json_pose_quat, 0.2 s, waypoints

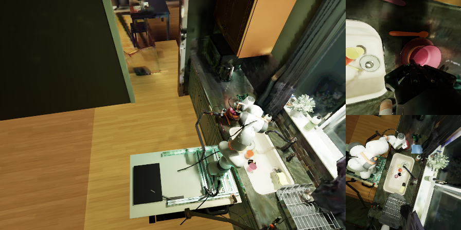R 306 542 85, -2 21 -98, -6 98 21, 3. Camera -558 -589 1702, 7 60 -80, 99 -12 0
{"arm": {"position": [0.306, 0.542, 0.085], "rotation": [0.008, 0.030, -0.994, -0.105], "gripper": 0.003}}

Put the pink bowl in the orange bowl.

{"arm": {"position": [0.307, 0.543, 0.082], "rotation": [0.000, 0.029, -0.993, -0.114], "gripper": 0.000}}
